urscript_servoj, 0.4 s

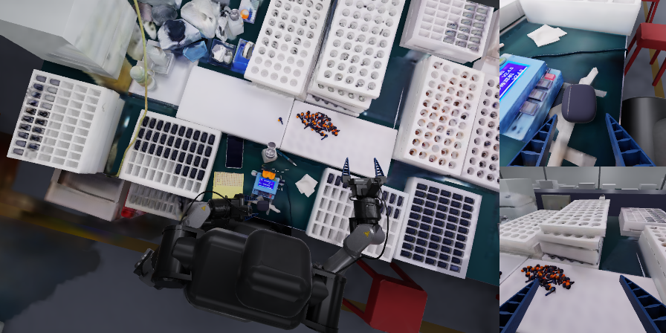R joints 7 -12 -30 -120 113 -51 42, 435 -322 225, 93 25 -26, 26 -96 1, 101. L joints 29 23 -23 -112 -105 -49 2, 137 12 14, 25 -83 -51, -96 -29 0, 59. Camera 245 76 1287, 5 1 -100, 27 -96 1
servoj([0.1186, -0.2097, -0.5309, -2.0973, 1.9683, -0.8935, 0.7390]) # right
rq_move(0) # right
servoj([0.5090, 0.4013, -0.4040, -1.9619, -1.8397, -0.8577, 0.0408]) # left
rq_move(106) # left

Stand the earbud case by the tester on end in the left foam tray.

servoj([0.4871, 0.3719, -0.4189, -1.9238, -1.8523, -0.8427, 0.0500]) # left
rq_move(104) # left
